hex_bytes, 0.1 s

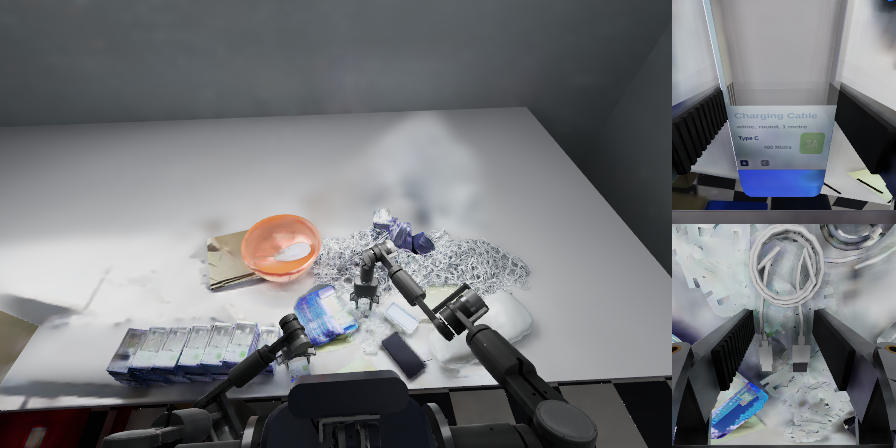R 103 1258 688, 0 100 0, 99 0 -11, 47. L -148 1274 465, -1 100 0, 96 1 28, 69. Camera 1280, -1 74 67, 100 1 0

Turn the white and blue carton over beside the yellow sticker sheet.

8008008008008008005697F77FF804811806819221
